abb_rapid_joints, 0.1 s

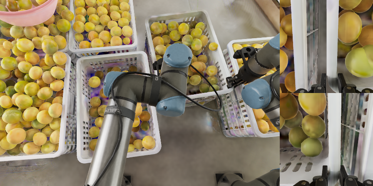R joints -69 -92 -95 -88 92 13, 494 -254 273, -8 -1 -100, 13 -99 0, 21. L joints -101 -93 -94 -89 89 -20, 446 75 281, -8 -2 -100, 15 -99 1, 21. Camera 256 190 958, 29 -1 -96, -2 -100 1
T_ROB_R: MoveAbsJ [-69.3,-92.5,-95.2,-88.2,92.0,12.7], vmax, fine, tool0;
T_ROB_R: g_MoveTo 20.7;
T_ROB_L: MoveAbsJ [-101.2,-92.6,-94.3,-89.0,88.6,-19.6], vmax, fine, tool0;
T_ROB_L: g_MoveTo 21.0;

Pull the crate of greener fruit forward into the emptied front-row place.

T_ROB_R: MoveAbsJ [-69.2,-91.9,-95.8,-88.3,92.1,12.9], vmax, fine, tool0;
T_ROB_R: g_MoveTo 20.8;
T_ROB_L: MoveAbsJ [-101.4,-92.1,-94.7,-89.4,88.5,-19.8], vmax, fine, tool0;
T_ROB_L: g_MoveTo 20.8;
